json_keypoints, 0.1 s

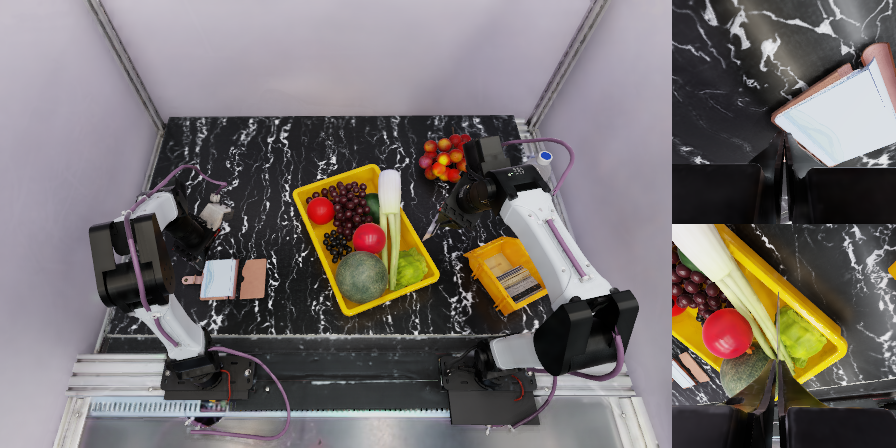R 288 -207 193, 41 14 -90, -49 -80 -35, 1. L 262 364 22, 4 -18 -98, -55 -83 13, 0. Camera -172 14 963, 50 1 -86, 0 -100 -1
{"right": {"points": [238.8, -223.8, 301.1, 292.9, -198.5, 196.5, 282.9, -215.0, 189.4]}, "left": {"points": [257.7, 385.9, 140.1, 256.5, 356.2, 23.4, 267.4, 372.7, 20.8]}}

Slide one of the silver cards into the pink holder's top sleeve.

{"right": {"points": [265.5, -164.3, 299.2, 320.2, -121.5, 200.8, 313.0, -137.8, 191.7]}, "left": {"points": [255.0, 385.0, 132.2, 250.6, 354.3, 15.9, 261.6, 370.7, 12.8]}}
